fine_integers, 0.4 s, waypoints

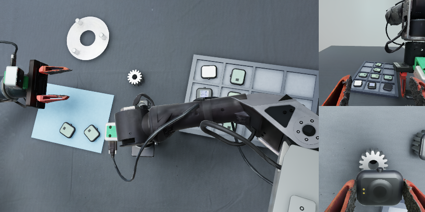R 346 -26 86, 2 15 -99, 100 -3 1, 43. L 456 141 213, -3 -99 14, -100 3 0, 58. Camera 298 -215 852, 15 21 -97, 0 -98 -21
34640,-2563,8615,-21833,-21186,-1721,4297,45601,14090,21309,10858,-11139,12496,5820

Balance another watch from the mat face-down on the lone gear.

34263,-1909,4336,-21806,-21130,-1612,2982,45599,14080,21310,10853,-11137,12487,5938
